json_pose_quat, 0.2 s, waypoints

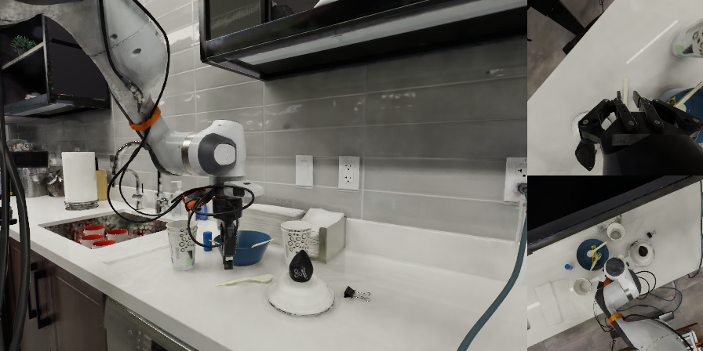R 551 90 60, -2 -2 -100, 57 82 -3, 34. Camera 104 -437 345, 74 67 -10, 67 -74 -1
{"arm": {"position": [0.551, 0.090, 0.060], "rotation": [0.009, -0.298, -0.954, 0.011], "gripper": 0.034}}

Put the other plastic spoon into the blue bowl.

{"arm": {"position": [0.556, 0.090, 0.049], "rotation": [0.000, -0.299, -0.954, -0.002]}}
